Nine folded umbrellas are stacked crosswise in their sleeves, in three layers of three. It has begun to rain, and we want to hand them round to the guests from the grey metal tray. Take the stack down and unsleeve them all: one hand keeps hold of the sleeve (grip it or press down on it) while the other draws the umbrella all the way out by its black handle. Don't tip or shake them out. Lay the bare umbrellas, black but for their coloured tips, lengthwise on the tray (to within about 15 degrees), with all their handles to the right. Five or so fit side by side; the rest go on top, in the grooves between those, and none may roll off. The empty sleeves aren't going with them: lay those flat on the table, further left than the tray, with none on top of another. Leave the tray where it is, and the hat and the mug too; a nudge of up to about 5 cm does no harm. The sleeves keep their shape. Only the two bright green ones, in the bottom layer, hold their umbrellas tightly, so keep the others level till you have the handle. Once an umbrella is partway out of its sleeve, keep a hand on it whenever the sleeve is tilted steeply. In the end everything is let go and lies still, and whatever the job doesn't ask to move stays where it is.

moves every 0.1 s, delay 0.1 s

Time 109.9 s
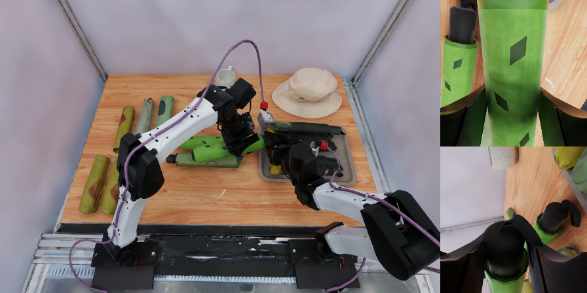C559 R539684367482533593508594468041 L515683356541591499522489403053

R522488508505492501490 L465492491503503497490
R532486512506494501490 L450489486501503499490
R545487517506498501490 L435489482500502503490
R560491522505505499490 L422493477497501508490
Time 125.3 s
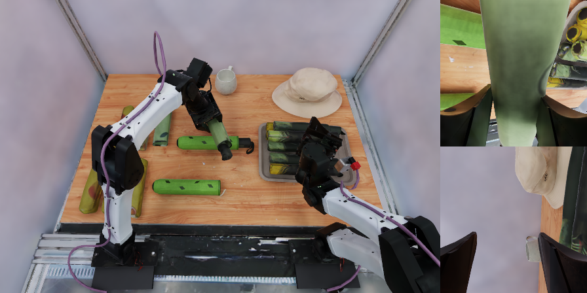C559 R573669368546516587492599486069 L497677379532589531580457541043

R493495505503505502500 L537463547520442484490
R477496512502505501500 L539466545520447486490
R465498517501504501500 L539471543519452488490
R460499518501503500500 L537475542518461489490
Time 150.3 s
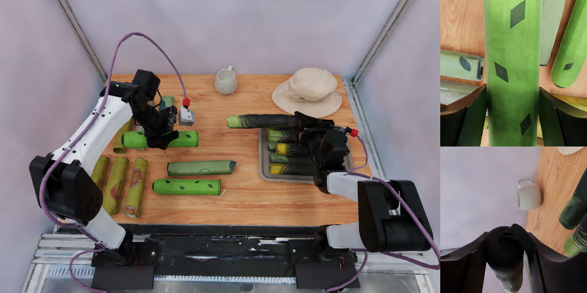C559 R563674382492517598501598483040 L455674359538592508514503401053

L501498501
L501498501
R500498501
R502505495498497499490 L501501510502493498490
R503513488494494498490 L501504520503486497490
R513520478490493499490 L503507534505474494490
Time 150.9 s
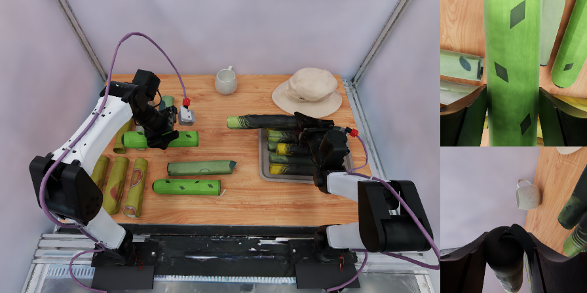C559 R563674381491518598502598482040 L456673360538592510516504401053

R522527469487493500490 L504511544505464492490
R534534458484493501490 L506517554506454490490
R540541451481492502490 L507522559506447488490
R546540450481493502490 L506526561507441487490
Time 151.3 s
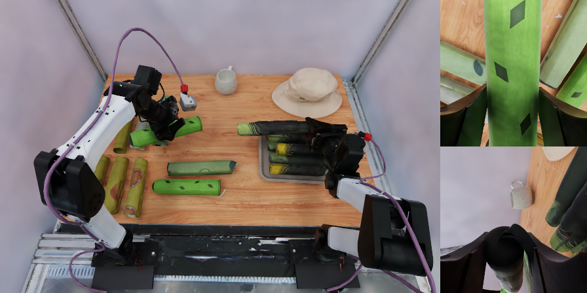C559 R577676373492524597503597476040 L459676372540588527548505413053

R547537452483494503490 L505525562508438486490
R544538457485495504490 L503522563511437487490
R542539462486496505490 L504519562513437487490
R531539472488496505490 L504523556513443490490
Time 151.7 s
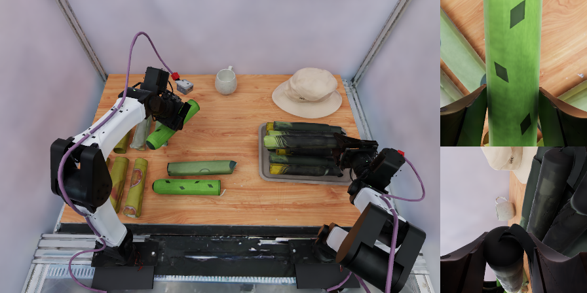C559 R599682360500534594502594466040 L461684388527583549587501451053

R523540480490496506490 L504528549512448491490
R507533487492495507490 L503529538510460494490
R496526491493494508490 L503526531508470496490
R489515495496494507490 L501512522508481498490
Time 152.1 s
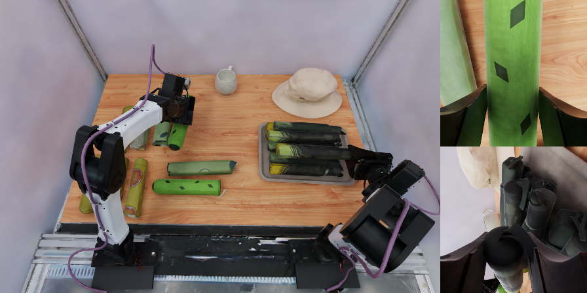C559 R608690356502541591501591459040 L464696397510581558599497487053

R488511496497494508490 L500502516507489499490
R488512495497495508490 L499494513507493500490
R488512495496495508490 L499492512507495500490
R488512495496495508490 L499492511506496501490
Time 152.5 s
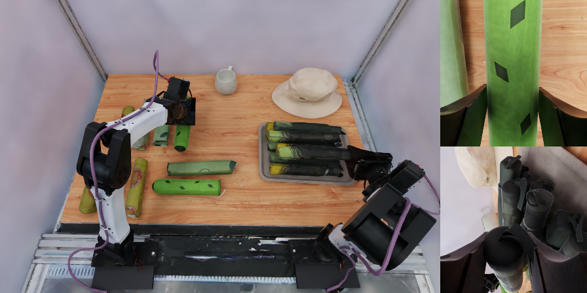C559 R608690356502540591502591460040 L464698398507581559600496493053

R488512495496495508490 L499492511506496501490
R489511495496496508490 L499492511506496501490
R491509495497497507490 L499493511506496501490
R495505497498499505490 L500493510505497501490
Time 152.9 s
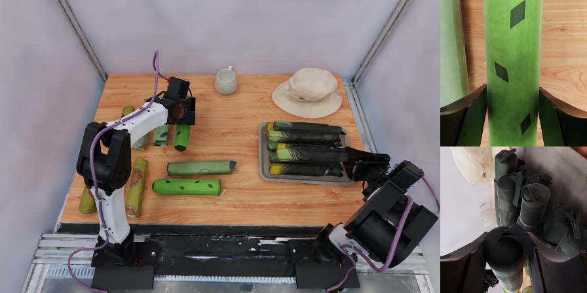C559 R605692355497542591499591458040 L464698399506580560600497494053

R497503498499499503490 L500495507504498500490
R498502499 L500498504
R499501499
L499503499
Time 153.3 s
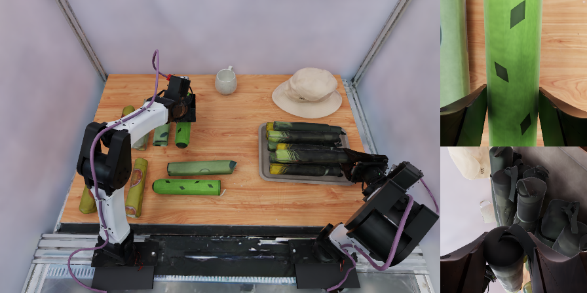C559 R605693355495543590497590457040 L464696402505577564600497496053

L499503498
L499504497
L499504497
L499503497
L499504497
L499504497
L499503497
R503505502499501497490 L501509501501500500490
R507510505497502494490 L503514505503500499490
R507520507494502494490 L503526505
R508529509492502494490 L503535505
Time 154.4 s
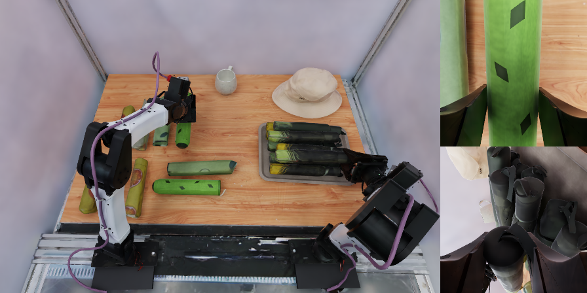C559 R605695355495545589496589455040 L464699402505576565600497496053

R507526509492501494490 L502534502501500500490
R505519509494501494490 L501528500500500500490
R504508506498501496514 L501511500500500500516
R502502503499501498508 L501499500500500500516
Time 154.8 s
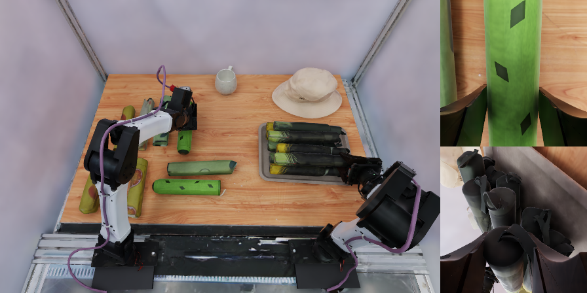C559 R605702356495552585495585448041 L464709401504578563600498496053

R494501489498498502507 L499493495498500501515
R486504475494495504500 L497487489495500502500
R486495463495496503500 L497468488494500502500
R489485455496497501500 L497447490495500502500
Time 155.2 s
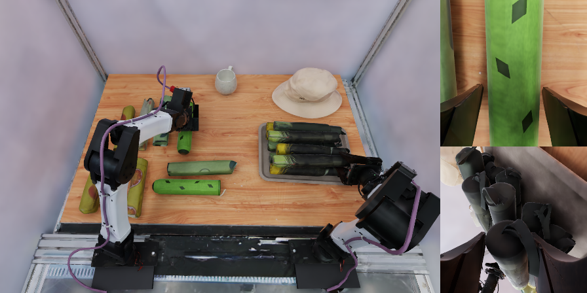C559 R603700352491552585490584447049 L463710399503581559600499496067

R492480465497500498500 L500427499500500500500
R493481478495502498500 L502416503505500498500
R487477496495500498515 L502429503506500498500
R486468509495500497515 L502447502506500498500
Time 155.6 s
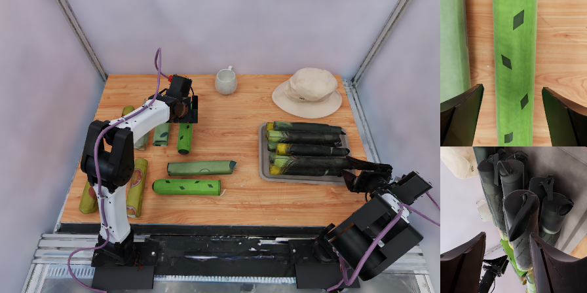C559 R603690345494550586489586450051 L464693401503579561600499496067

R487470512496499495513 L501468498503500499500
R492477511497500494500 L500480497
R499495504495502495500 L500482497
R502508499494503497500 L501480499
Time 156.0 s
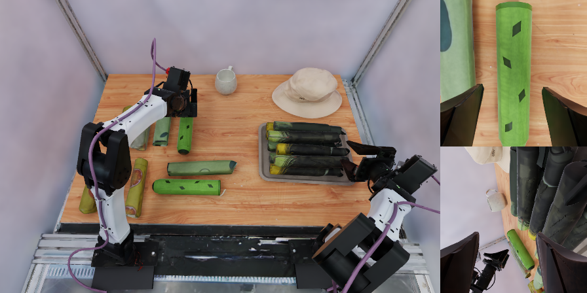C559 R599677350491547588495588453064 L464690401503579561600499496067

R504513497493504496500 L501480500503500499500
R504512498494503495500 L502480500503500499500
R505512498495503495500 L502480501503500499500
R505511498495503494500 L501483500503500499500
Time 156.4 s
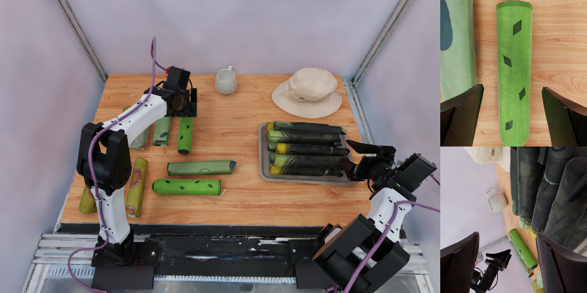C559 R598677350492548587493587451064 L464688401503579561600498496067

R505510498496502495500 L501487500503500499500
R504508498497501495500 L500494499
R502506499498501496500
R501504499 L500506499
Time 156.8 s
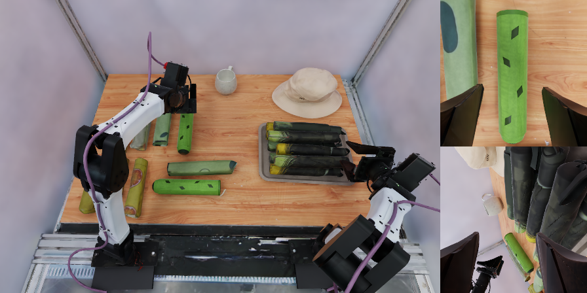C559 R600679350495551586495585448064 L464683401505577564600497496067

L499507500
L499507500
L499507500
L499507500
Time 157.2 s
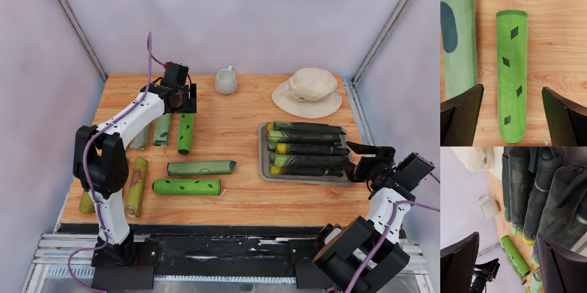C559 R600680350496552585497585448064 L464683401505577564600497496067

L499507500
L499507500
L499507500
L499507500
L500506500
L500504501
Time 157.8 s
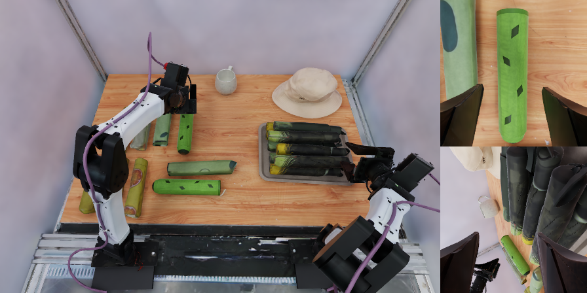C559 R600680350496552585496585448064 L464684401504577564600497496067

L500503501
L500503501
L500503500
L500502500
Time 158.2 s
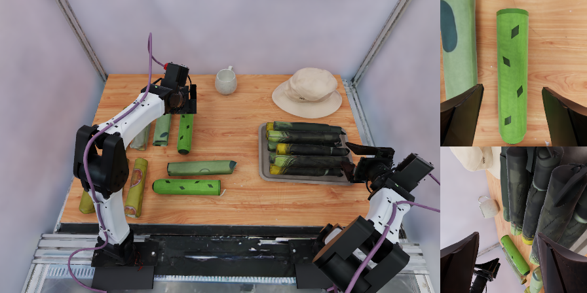C559 R600680350496552585496585448064 L464684401504577564600497496067

hold
hold
hold
hold
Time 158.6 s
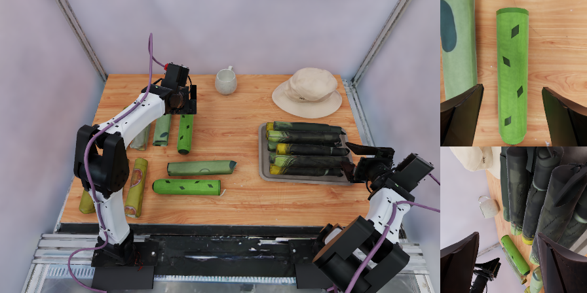C559 R599680350496552585496585448064 L464684401504577563600497496067

hold
hold
hold
hold
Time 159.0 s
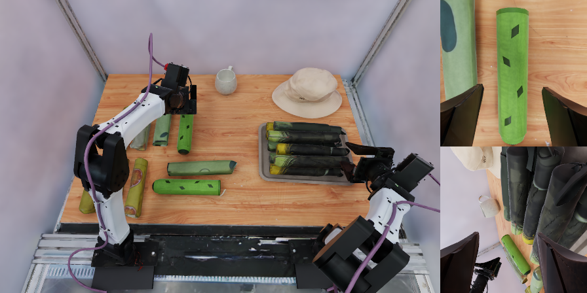C559 R599680350496552585496585448064 L464684401504577563600497496067

hold
hold
hold
hold
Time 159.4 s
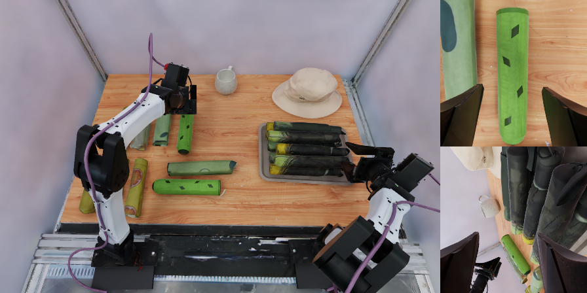C559 R599680350496552585496585448064 L464684401504577563600497496067

hold
hold
hold
hold
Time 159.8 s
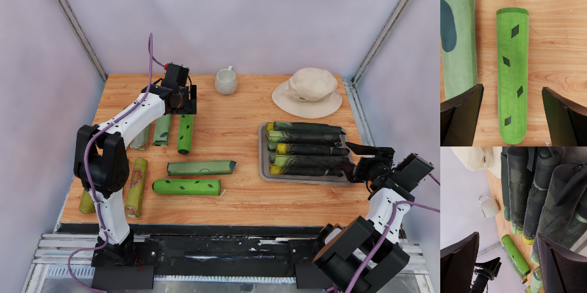C559 R599680350496552585496585448064 L464684401504577563600497496067

done
